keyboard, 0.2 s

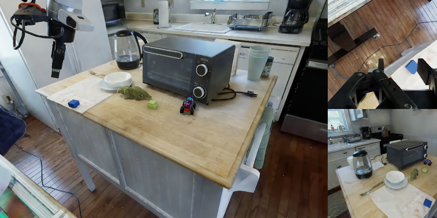R -374 215 582, -43 90 -7, -38 -11 92, 54. Camera 413, -2 55 84, 100 4 0

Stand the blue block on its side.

> d9 f37 w12 k3 e14 j9
